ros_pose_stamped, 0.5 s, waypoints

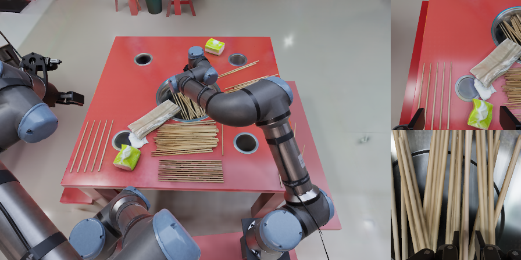R 765 -67 -14, 0 0 -100, 31 -95 0, 22. L 378 361 419, 47 -1 -88, -2 -100 0, 88. Camera -116 -46 989, 54 -1 -84, -4 -100 -2
right_pose: {position: {x: 0.7647, y: -0.0672, z: -0.0137}, orientation: {x: -0.987, y: -0.159, z: -0.001, w: 0.001}}
right_gripper: {position: 0.0216}
left_pose: {position: {x: 0.3780, y: 0.3606, z: 0.4191}, orientation: {x: 0.969, y: -0.012, z: 0.245, w: 0.002}}
left_gripper: {position: 0.0876}

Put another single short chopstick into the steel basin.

right_pose: {position: {x: 0.7475, y: -0.0775, z: 0.0628}, orientation: {x: -0.988, y: -0.156, z: -0.001, w: 0.001}}
